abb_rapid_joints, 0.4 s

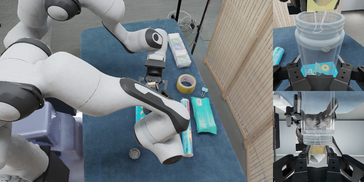R joints 11 24 -16 -116 81 87 -5, 546 -32 267, -10 98 -17, -99 -10 0, 29. L joints -23 32 20 -110 -77 97 97, 545 -12 163, -19 -89 -41, -98 21 0, 65. Camera 454 -563 999, 3 58 -82, 100 -4 0
T_ROB_R: MoveAbsJ [11.2,23.6,-16.1,-115.8,81.1,86.8,-4.9], vmax, fine, tool0;
T_ROB_R: g_MoveTo 28.9;
T_ROB_L: MoveAbsJ [-23.3,32.4,20.3,-110.4,-77.0,96.8,97.3], vmax, fine, tool0;
T_ROB_L: g_MoveTo 64.8;

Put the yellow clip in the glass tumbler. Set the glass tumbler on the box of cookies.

T_ROB_R: MoveAbsJ [11.3,23.1,-16.0,-116.3,81.5,87.3,-4.9], vmax, fine, tool0;
T_ROB_R: g_MoveTo 49.8;
T_ROB_L: g_MoveTo 24.8;
